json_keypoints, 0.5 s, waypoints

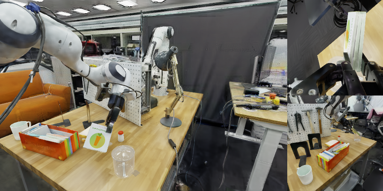R 534 -74 157, -76 -27 -60, 29 68 -67, 21. Camera 141 -463 486, 83 46 -30, 49 -87 1
{"arm": {"points": [625.0, -41.2, 228.8, 528.5, -87.3, 170.8, 540.2, -59.7, 143.5]}}

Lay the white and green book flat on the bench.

{"arm": {"points": [603.9, -20.6, 164.3, 502.0, -58.8, 112.7, 510.3, -52.6, 95.6]}}
